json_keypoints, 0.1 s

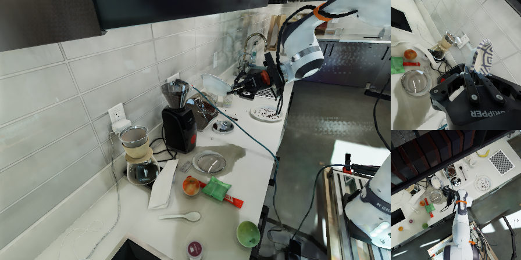R 555 -132 340, 82 49 -29, 53 -48 70, 11. Camera 348 574 640, 39 -74 -55, -90 -44 -3
{"arm": {"points": [455.7, -190.1, 375.3, 546.4, -124.3, 329.8, 562.7, -139.2, 351.2]}}

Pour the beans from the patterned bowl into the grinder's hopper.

{"arm": {"points": [436.4, -217.2, 362.0, 526.0, -151.1, 314.8, 542.2, -163.9, 337.4]}}
